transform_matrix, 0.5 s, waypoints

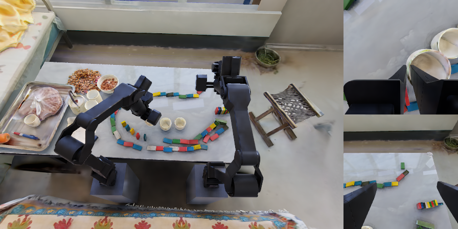R 349 -227 272, 76 0 -65, 0 -100 0, 86. L 271 81 96, 17 -15 -97, -50 -86 5, 4. Camera -149 -39 845, 50 -1 -87, 2 -100 2
right matrix: 0.646 -0.002 0.763 0.349 -0.005 -1.000 0.001 -0.227 0.763 -0.004 -0.646 0.272; gripper: 0.086
left matrix: 0.849 -0.501 0.167 0.271 -0.480 -0.864 -0.150 0.081 0.220 0.047 -0.974 0.096; gripper: 0.004

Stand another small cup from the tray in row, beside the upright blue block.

right matrix: 0.645 -0.002 0.764 0.349 -0.003 -1.000 0.001 -0.227 0.764 -0.003 -0.645 0.272
left matrix: 0.849 -0.502 0.167 0.271 -0.481 -0.864 -0.150 0.082 0.219 0.047 -0.974 0.067; gripper: 0.000
